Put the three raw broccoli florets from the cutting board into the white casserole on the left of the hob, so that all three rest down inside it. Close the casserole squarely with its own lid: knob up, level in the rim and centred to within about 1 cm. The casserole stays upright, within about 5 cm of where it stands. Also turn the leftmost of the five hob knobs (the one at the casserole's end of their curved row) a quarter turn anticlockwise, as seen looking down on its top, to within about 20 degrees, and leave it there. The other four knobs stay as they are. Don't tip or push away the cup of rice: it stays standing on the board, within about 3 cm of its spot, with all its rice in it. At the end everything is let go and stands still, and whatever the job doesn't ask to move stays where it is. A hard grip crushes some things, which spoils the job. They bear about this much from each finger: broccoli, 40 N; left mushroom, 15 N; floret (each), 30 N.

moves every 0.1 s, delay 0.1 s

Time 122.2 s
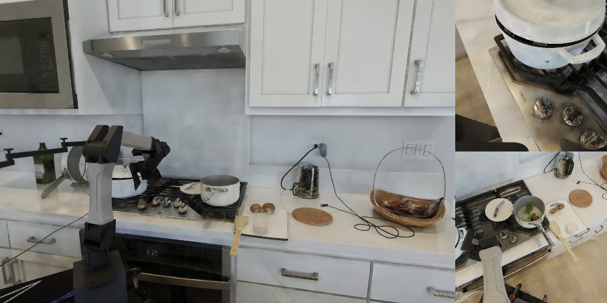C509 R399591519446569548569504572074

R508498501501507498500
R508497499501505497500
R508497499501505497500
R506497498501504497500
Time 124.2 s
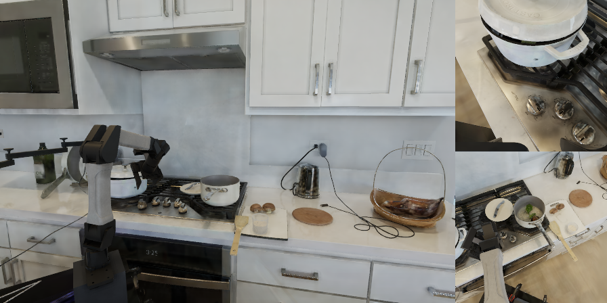C509 R401590519451570553574501567074

done
